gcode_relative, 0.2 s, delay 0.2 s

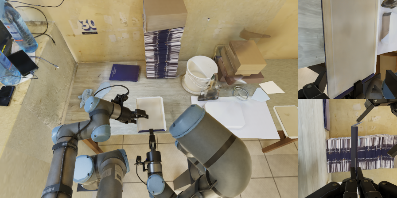R 200 -16 123, 100 6 5, -5 -1 100, 3. L 252 33 165, 8 -70 -71, 0 -71 70, 87. Camera -132 14 1024, 51 -2 -86, -2 -100 1

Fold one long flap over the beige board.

T1 G91 G1 X0.0 Y0.0 Z0.0 A0.0 B0.0 C0.0 S0.0
T2 G91 G1 X0.1 Y-4.2 Z0.7 A0.0 B0.0 C0.0 S87.0
